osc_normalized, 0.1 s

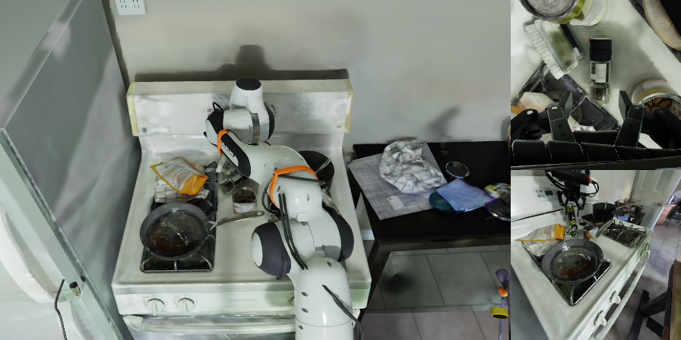R 779 148 125, 12 12 -99, -74 -65 -17, 59. Camera -212 156 1121, 69 -5 -72, -8 -100 0

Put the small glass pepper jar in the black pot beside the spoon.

[-0.002, 0.000, 0.001, -0.006, 0.008, 0.002, -0.33]
